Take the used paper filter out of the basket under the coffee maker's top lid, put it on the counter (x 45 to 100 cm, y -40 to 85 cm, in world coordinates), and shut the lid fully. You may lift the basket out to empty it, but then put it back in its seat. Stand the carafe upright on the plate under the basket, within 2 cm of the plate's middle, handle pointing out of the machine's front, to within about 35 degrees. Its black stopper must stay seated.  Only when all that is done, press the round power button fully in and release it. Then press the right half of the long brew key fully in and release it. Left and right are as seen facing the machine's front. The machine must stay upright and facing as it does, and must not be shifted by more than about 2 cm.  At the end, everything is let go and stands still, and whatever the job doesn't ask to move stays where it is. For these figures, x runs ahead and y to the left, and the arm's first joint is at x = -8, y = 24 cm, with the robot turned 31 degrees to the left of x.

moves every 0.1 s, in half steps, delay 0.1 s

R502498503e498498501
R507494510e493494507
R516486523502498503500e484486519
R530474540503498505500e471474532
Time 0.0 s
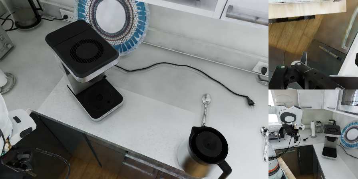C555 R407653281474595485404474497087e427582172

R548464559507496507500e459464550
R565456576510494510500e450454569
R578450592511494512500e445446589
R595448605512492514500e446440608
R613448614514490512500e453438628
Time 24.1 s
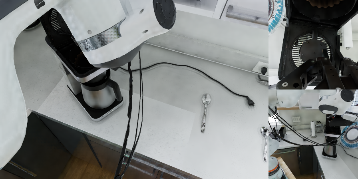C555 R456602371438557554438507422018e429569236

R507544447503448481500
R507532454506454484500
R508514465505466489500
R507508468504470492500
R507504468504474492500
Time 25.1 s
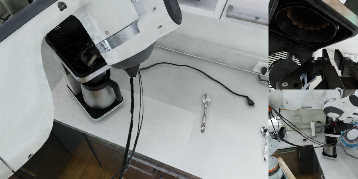C555 R456617360433567531471515405018e434571241

R504500475502480496500
R505494479503484498500
R505490482502486499500
R504488485502488499500
R503488483503488500500
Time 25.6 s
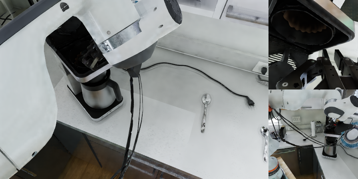C555 R457618359433569528476516404018e435571241

R501486484503490500500
R502488489503492500500
R503492493
R500496497
hold
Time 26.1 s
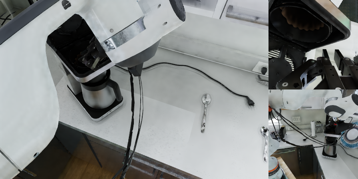C555 R457617357432568526480517404018e436571241

hold
hold
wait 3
R492520503
R484538509
R479554512
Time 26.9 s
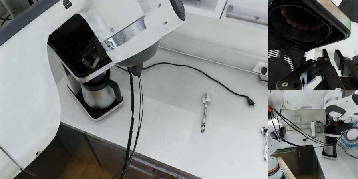C555 R457617357432568526481517403018e436571242

R475566517
R478568518
R481564518
R486558515
R489554515502504496500
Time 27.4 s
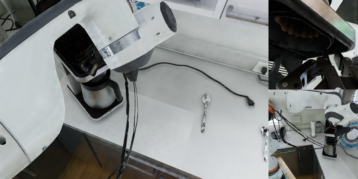C555 R453626359430568524482516403018e436572243

R492542513502504496500
R494534512502504496500
R497524509502504496500
R497518509502504496500
R499514508502506496500
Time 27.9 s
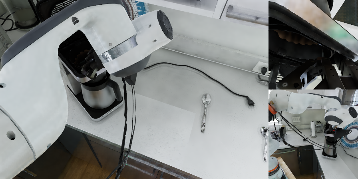C555 R453631359430567523482515403018e436572244

R499512508502506496500
R496512508502504496482
R496512508502504496482
R496510505502504496485
R498506504503504498494
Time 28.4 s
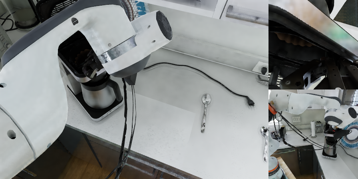C555 R453632360431568524482516403006e436572244

R497506507
R499506506
R501484502506504501500
R505462497508504504496
R509440491511504505496
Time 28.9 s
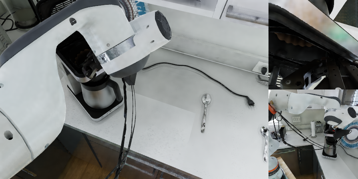C555 R453632360431568524482516403004e436572243

R511420488513504508496
R513400481514502510496
R516386477514502512496
R521376471515500514496
R525370463512500514496
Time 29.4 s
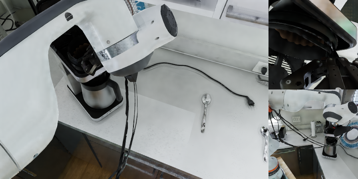C555 R454622358431566529480521404004e434571240

R525364458513498515496
R523360460511498516496
R514392468506498513496
R507426478502498510496
R496456488500498510496
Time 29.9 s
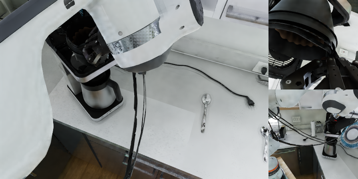C555 R460604353428561534479528406004e434570238

R490470492498498511496
R490474492498500511496
R491474494498500511496
R497478495499500508496
R502484496
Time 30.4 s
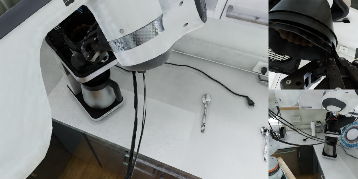C555 R459600352427559534479527406004e434570238

R503492498
hold
hold
R500502503
hold
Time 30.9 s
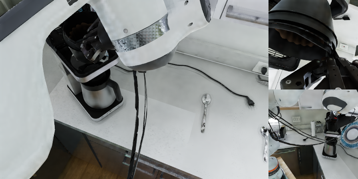C555 R459598351426558534478527406004e435570238

hold
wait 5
R522502480495510511496
R542502459490520521496
R542502459492518520496
R551506447490524524496
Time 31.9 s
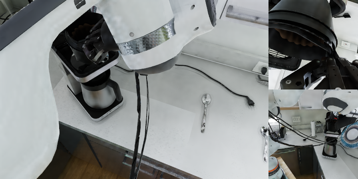C555 R462598350424555535473523407004e436570237

R552506442489528527496
R536506453492522523496
R537506445491524526496
R538504439488526528496
R543506439487530531496
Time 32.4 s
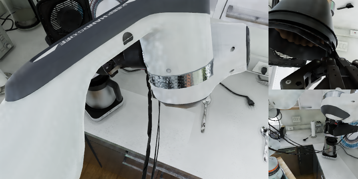C555 R473598342422546543457512410004e438570235

R549508437487532534496
R548514442488534535496
R545520449486532536496
R542526459486532539496
R540530467487532541496
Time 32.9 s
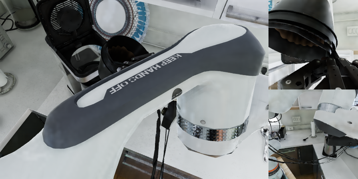C555 R485600333423534554440494420004e439570232

R542536476486532544496
R546542482488532545496
R550552495488532545496
R554560504486534546497
R555566513486534546496
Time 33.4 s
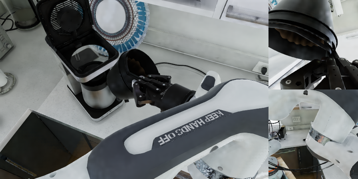C555 R495606328427519566432470433004e442571231

R554570518486534546496
R552570522488534545496
R550570523488532545496
R549570522488532545496
R550570519486532546496
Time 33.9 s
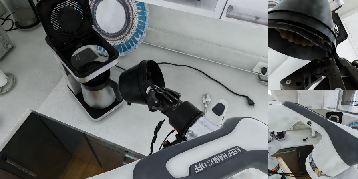C555 R505616332437503577434446448004e447573232

R550570519485532545497
R549570517485530545496
R547570518485530545496
R546572517485530545496
R546574517485530545496
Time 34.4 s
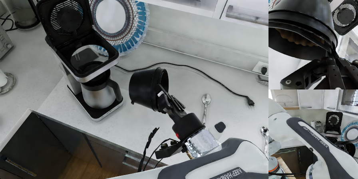C555 R516627336452493587444426463004e452575234

R541574517485528545496
R539574517486528544496
R535576515486528544497
R531578513488528545496
R527580511488528545496
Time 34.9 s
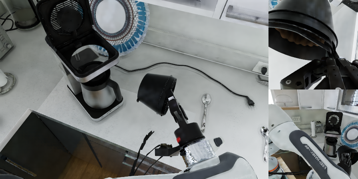C555 R526637338470486594462411475004e456577236

R525580507489528547496
R522582504490528546496
R518584502492528547496
R516586499492528547497
R512588496492528547497
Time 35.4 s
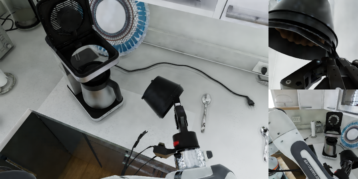C555 R534649339492482598485403481004e459579238

R511588495494528548496
R508588494494528548496
R507590493494528548497
R504590492494526548497
R504590492494526548496
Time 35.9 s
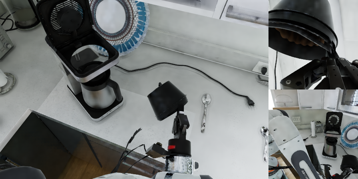C555 R540660338513482597508402480004e461581240

R495598493492518535496
R486608498490508521496
R480618499491502511496
R481602501492500506497
R485600503494500502496
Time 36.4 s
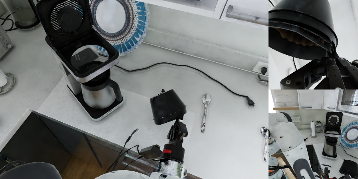C555 R542677337527486595526406479004e466585242

R486600505
R486606505
R485598503495498496496
R481542501489498495496
R477484499485498496496
